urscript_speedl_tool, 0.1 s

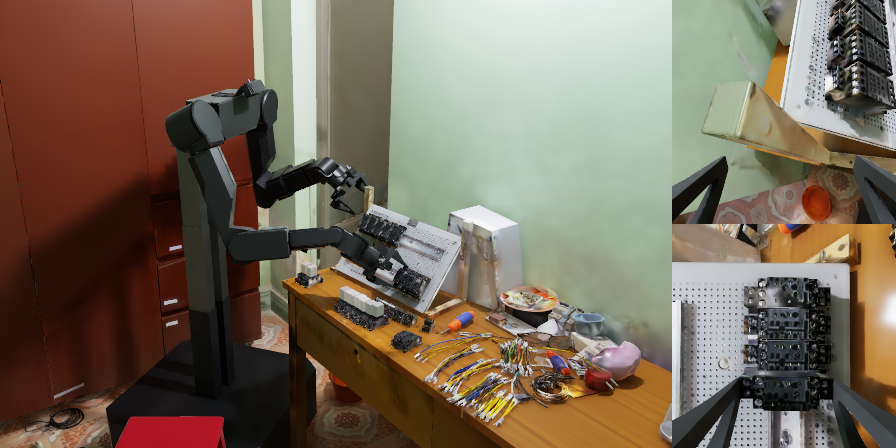R 184 785 1709, 81 58 10, -50 77 -39, 69. L 86 669 2044, 73 62 -29, -61 39 -69, 99. Camera 874, 0 34 94, 100 0 0

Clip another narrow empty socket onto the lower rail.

speedl(in_tool([-0.010, 0.000, 0.008, -0.04, 0.01, 0.02]), a=5) # right
rq_move(114) # right
speedl(in_tool([0.000, 0.000, 0.000, 0.00, 0.00, 0.00]), a=5) # left
rq_move(3) # left
